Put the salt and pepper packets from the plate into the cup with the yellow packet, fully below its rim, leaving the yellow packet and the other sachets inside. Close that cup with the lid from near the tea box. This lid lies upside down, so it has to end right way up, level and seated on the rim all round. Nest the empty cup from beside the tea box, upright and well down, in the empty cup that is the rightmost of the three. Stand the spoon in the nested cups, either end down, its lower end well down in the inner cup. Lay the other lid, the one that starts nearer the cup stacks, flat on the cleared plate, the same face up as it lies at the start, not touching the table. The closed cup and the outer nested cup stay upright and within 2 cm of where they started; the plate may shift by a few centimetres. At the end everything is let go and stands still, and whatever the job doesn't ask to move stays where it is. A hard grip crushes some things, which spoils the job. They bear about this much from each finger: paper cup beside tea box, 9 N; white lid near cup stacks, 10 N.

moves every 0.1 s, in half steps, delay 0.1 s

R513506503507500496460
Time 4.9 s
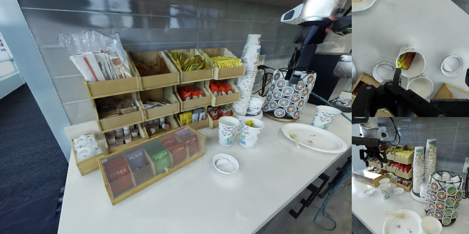C529 R592535363491599495451491413088e659445265

R523510506515502490460
R555534513515512490460
R582552513512524492466
R610576514506552495476
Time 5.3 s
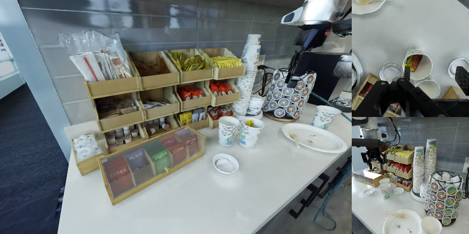C529 R595538365494600500449497414061e659445264

R629592516504574496485
R633604516501596497495
R633612516498612496500
R627616517498620496500
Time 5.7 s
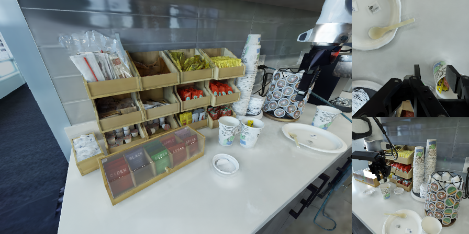C529 R611550369497600502425499434042e659445263

R624622521496624496500
R621626522496616496500
R618630526494610496500
R611630525496586497500
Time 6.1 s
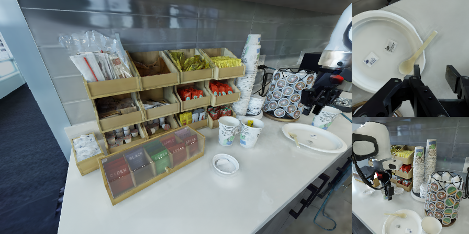C529 R633569372499600501400499496042e655445270

R601630523497566499500
R580618521497540499500
R562606516497524499500
R538578513498512501500
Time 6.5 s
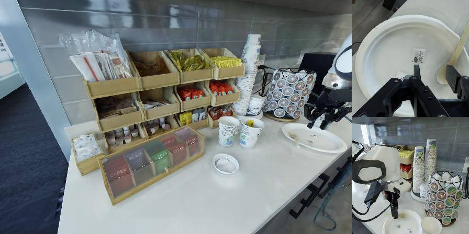C529 R648588375500600500404500528042e650447284

R523556511
R514530511
R508510512
R506500513
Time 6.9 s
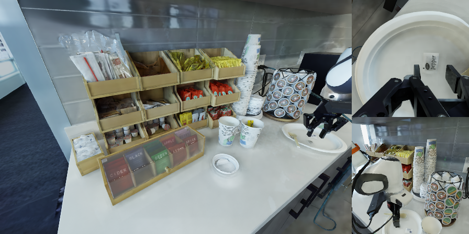C529 R651597375500600499405501532042e647449292

R504496512
R504496509
R504496507
R504498504
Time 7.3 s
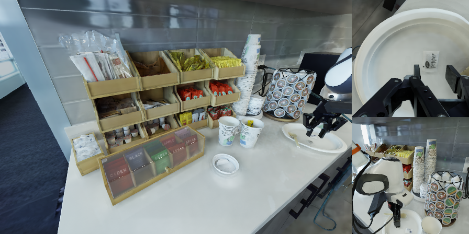C529 R651597375500600500405500532042e647450293

R504500503
hold
hold
hold
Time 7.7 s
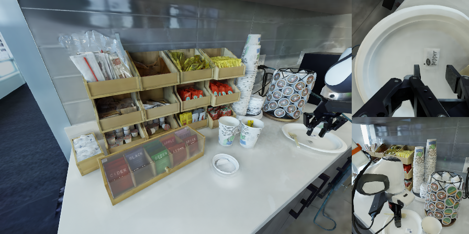C529 R652597376500600500405500531042e647450293

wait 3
R496504497
R496510496
R494512496
R494516496
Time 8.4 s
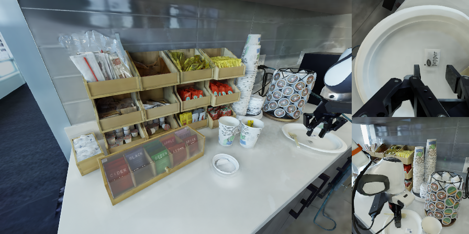C529 R652597376500600499405500531042e646450294

R494518496
R493518499
R494518501
R495520503
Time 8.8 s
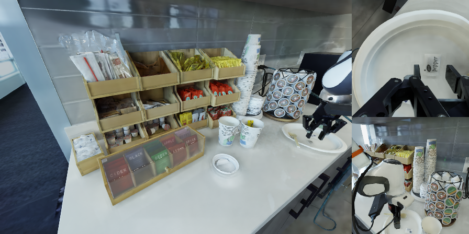C529 R651600375499600498405500531042e646450295

R495518503
R496520502
R497520504
R499516503
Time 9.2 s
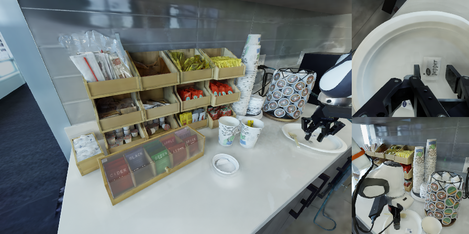C529 R650602375499600498405500531042e645451297

R500516504
R500516504
R500514504
R500514504
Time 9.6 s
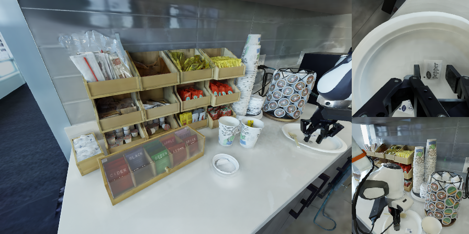C529 R650604374499600498405500531042e644452299

R501512506
R503510505
R503510505
R500500500500500500500
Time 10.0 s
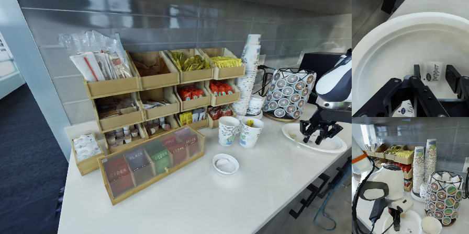C529 R650605374499600498405500531042e643453300

hold
hold
hold
R500500500500500500460
R500500500500500500460
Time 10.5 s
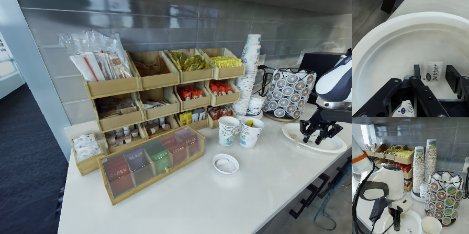C529 R650605374499600498405500531042e643453300

R499500498500500500462
R497502495500500500472
R497504495500500500476
R499504494500500500476
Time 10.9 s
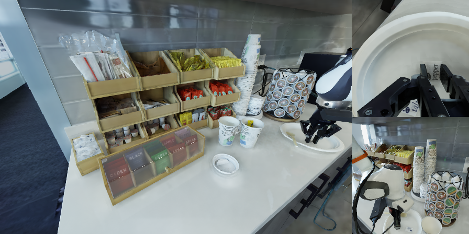C529 R650605375499600498405499532025e643453300

R499502494500500500476
R499502494
R499502494
R499502494
R499502494
R499502494
R500502496
R500502496
R500502496
R500502496
R500502496
R502502495
R502502495
R499486494
R499470494
R473434496499500498490
R449398496
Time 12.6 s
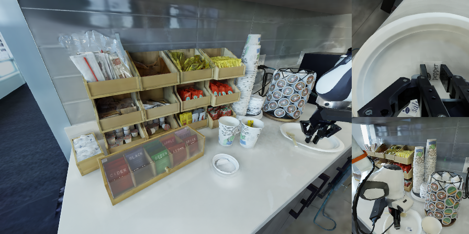C529 R650605374499600498405500531025e644452298

R407374502
R377362504
R356372503504504500490
R349384502504504500490
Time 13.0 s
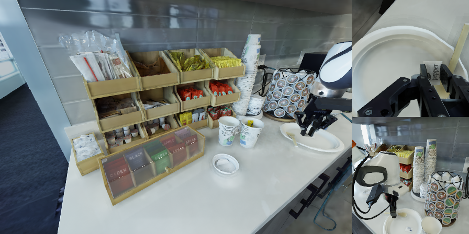C529 R639594374500600496405501530025e646448290

R345400503504504498490
R347412507504504498490
R344424511503504496490
R343432513503504496490
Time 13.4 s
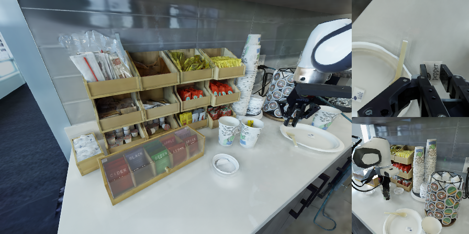C529 R612579372499600498404499529025e646446281

R344446515503504496490
R348460518501506497490
R374488520501506497490
R397512522498506496490
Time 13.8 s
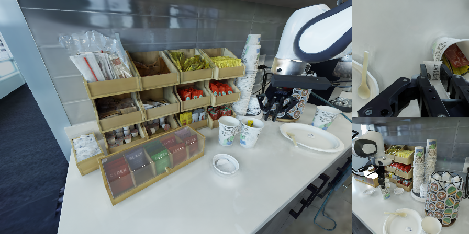C529 R589572371499600500404499529025e641447281

R436532523498506496490
R462542523499506498490
R479544524500506500490
R483544524501506502490
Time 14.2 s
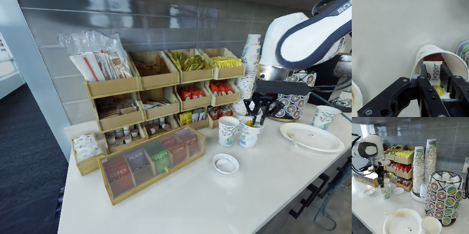C529 R580577370501600498404502529025e635449286

R485536523504506503490
R485528523504504503490
R486514521
R487502518
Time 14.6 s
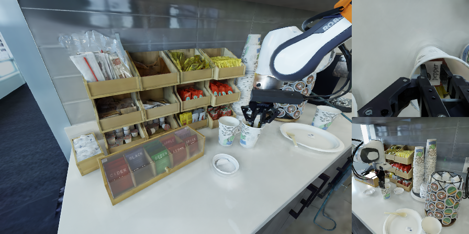C529 R580584371501600498405502530025e632451290

R487494518504504503514
R487490518504504503510
R487490515503504501510
R492492511
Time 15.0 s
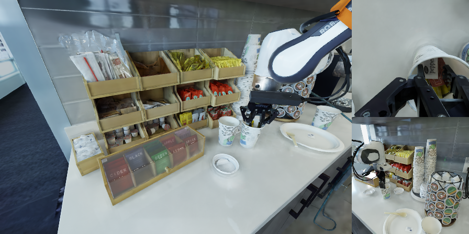C529 R579585372501600499405501530033e632451291

R496496506
hold
hold
R502502499
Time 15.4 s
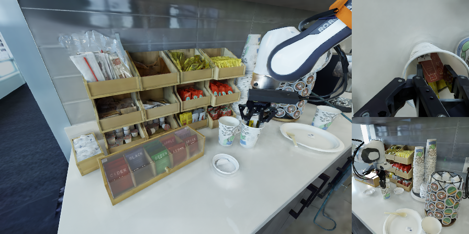C529 R578584373500600500405500531035e631451291

hold
hold
hold
hold
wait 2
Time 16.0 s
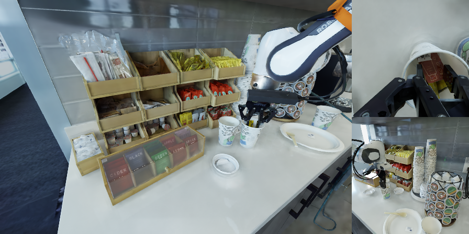C529 R578584373500600499405501532035e631451291

hold
R502482499
R502462499
R510432502
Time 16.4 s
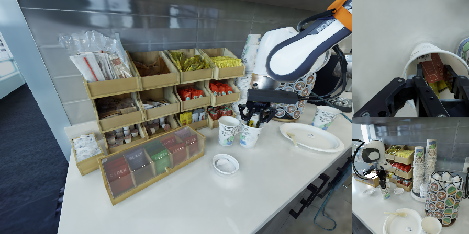C529 R578584373501600499405501532035e631451291

R519408502
R566416507503502501500
R608434511503504501500
R655468514503510501507
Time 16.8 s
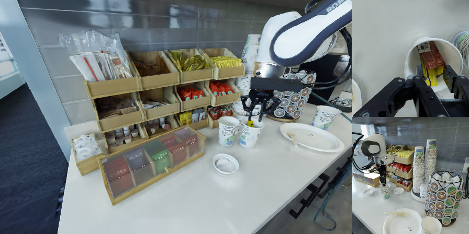C529 R581573375501600499406501533035e635449288

R682496512501512502507
R694518508501516502505
R691528507503518501500
R683536509505520502500
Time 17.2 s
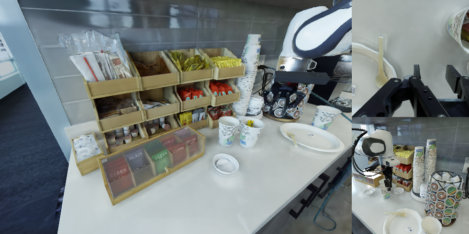C529 R607572380501600497410502543042e643447284

R675540511505520502500
R672548513505520502500
R671554515505518502500
R664568519505512502500
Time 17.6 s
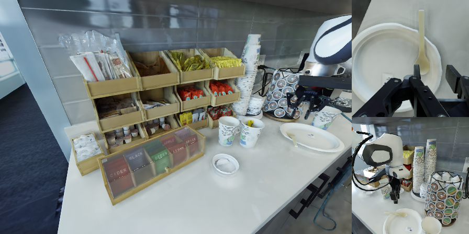C529 R631577382501600497416503554042e647447285

R656582521505508502500
R626590520505504502500
R600594517
R563580515
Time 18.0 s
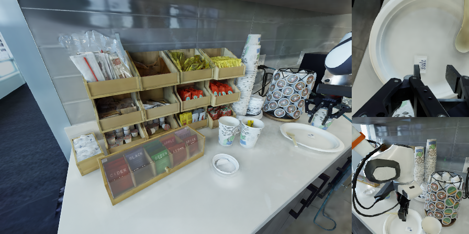C529 R656586384500600498421501561042e648449291

R537564515504496500500
R519538515504494500500
R508518516504494500500
R504506513505496502500
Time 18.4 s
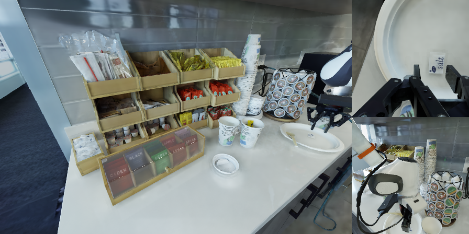C529 R664597385500600497421502561042e646453300

R504502512505496502500
R504500507505496502500
R504502507505496502500
R503502505
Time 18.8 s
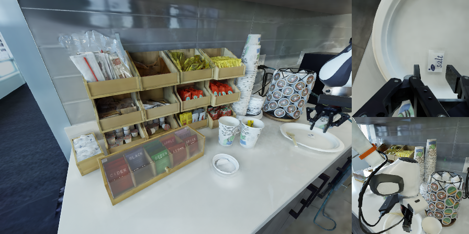C529 R664597386501600497420502560042e645453301

R503502501
R502504499
R500504496
R498502496
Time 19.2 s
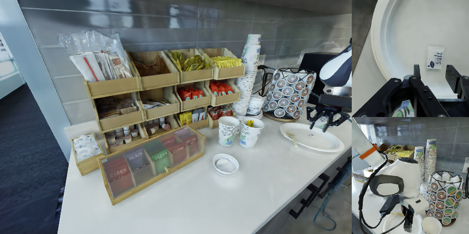C529 R664597387500600499420500559042e646453302

R497502495
R498500496
hold
hold
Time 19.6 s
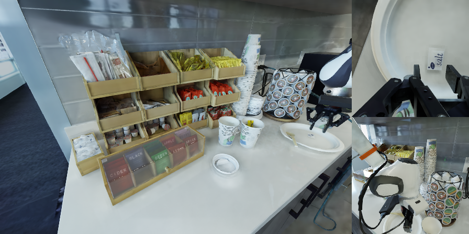C529 R664597387500600499419500559042e646453302

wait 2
R496502497
R493508499
R493510499500498500500
R491514500
R489516501
R491518500500496500500
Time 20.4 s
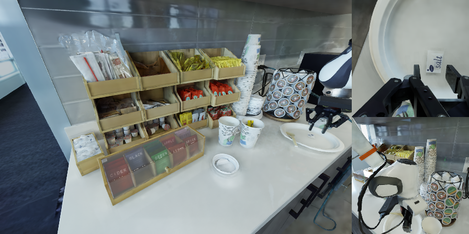C529 R663598386500600500419500559042e646453302

R492520502
R492522502499496498500
R494520501
R495520503
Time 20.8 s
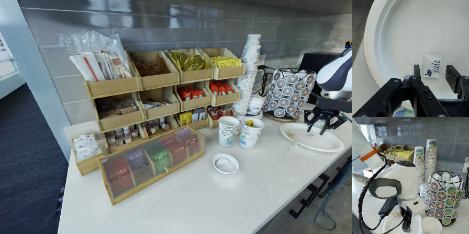C529 R662600386500600500419500558042e645454303

R497522504
R499518503
R499518503
R500518504
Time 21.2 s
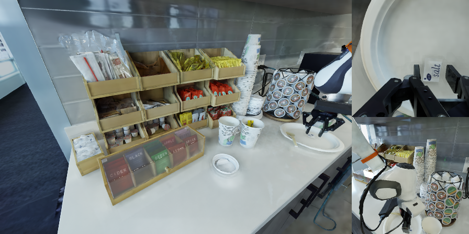C529 R661602386500600500418500558042e644455305

R500516504
R502516504
R503514505
R503514505
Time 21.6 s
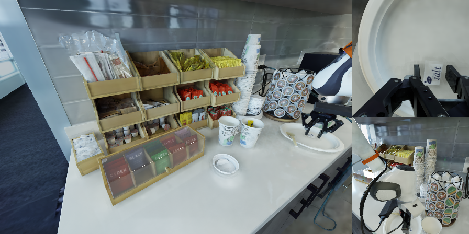C529 R661604386500600499418500558042e643456306

R503512505
R503512505
R503512505
R503516505
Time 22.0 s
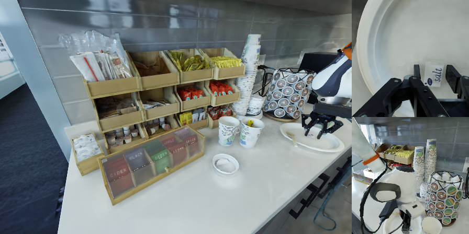C529 R661605386500600500418500558042e643456307

R503518505
R500500500500500500500
hold
hold
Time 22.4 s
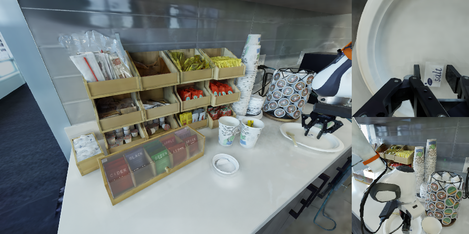C529 R661605386500600500418500558042e643456307

hold
R500500500500500500460
R500500500500500500460
R500500500500500500462
R501502497500500500472
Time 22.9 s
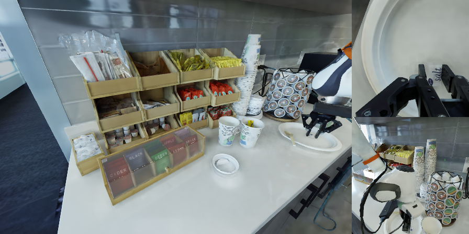C529 R661605386500600500418499558026e643456307

R501504497500500500477
R501504497500500500477
R499504498500500500477
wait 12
R499486498
R499470498
R479430495497500499490
R460392491
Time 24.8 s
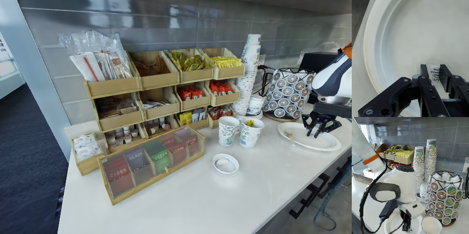C529 R661604386500600501418499558023e644455305

R419366485
R384356478
R361368469
R353384461
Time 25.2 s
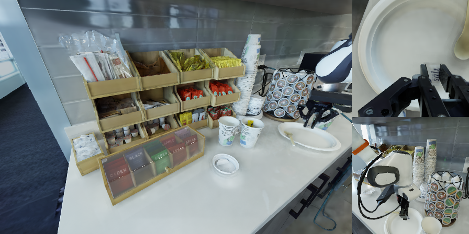C529 R649590386500600500418500557023e645450295

R350404459
R348418460
R347430462
R349438466497504495490
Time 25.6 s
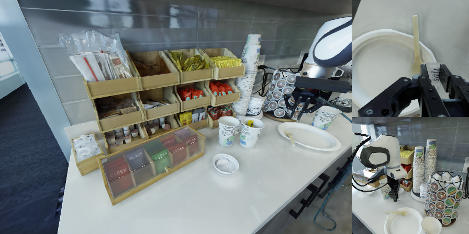C529 R624577381498600500417498556023e647447284

R348446473497504495490
R346450478497504495490
R351466483497504495490
R352480486497506495490
